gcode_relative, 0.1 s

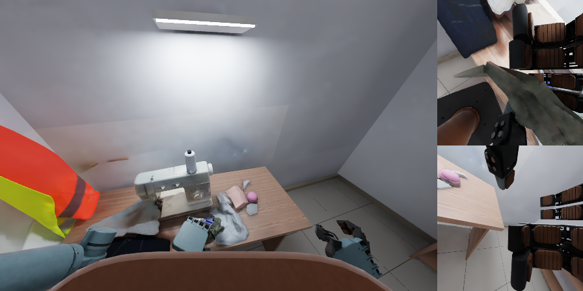R 272 -423 178, 80 0 -60, 2 100 3, 71, tips -75 -65 114, -91 -147 119, -68 -160 116, -14 -82 62, 5 -92 53. L 274 88 59, -3 21 -98, 100 5 -2, 25, tips -71 81 101, -73 117 109, -49 124 107, -12 81 58, 8 92 54. Base. Camera 54 0 711, 84 0 -55, 0 -100 -1

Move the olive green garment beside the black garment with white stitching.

T1 G91 G1 X0.0 Y0.0 Z0.0 A0.0 B0.0 C0.0 S72.7
T2 G91 G1 X0.4 Y-0.1 Z6.0 A0.0 B0.0 C0.0 S26.1
